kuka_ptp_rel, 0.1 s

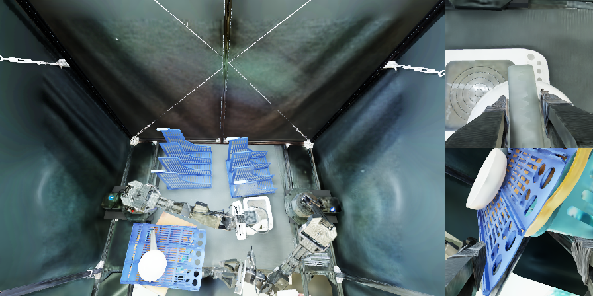R joints 52 30 6 81 -73 5, -296 5 184, 30 95 -7, 49 -21 -85, 53. L joints -15 23 -17 28 39 -37, -97 -143 232, 10 -77 -63, -99 -13 0, 20. Camera -185 17 1139, 44 -1 -90, 2 -100 2

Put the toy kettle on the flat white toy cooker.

R: GRIP(51.9)
L: PTP_REL {A1 0.07, A2 2.54, A3 -2.61, A4 2.46, A5 1.77, A6 -3.51}
L: GRIP(0.0)
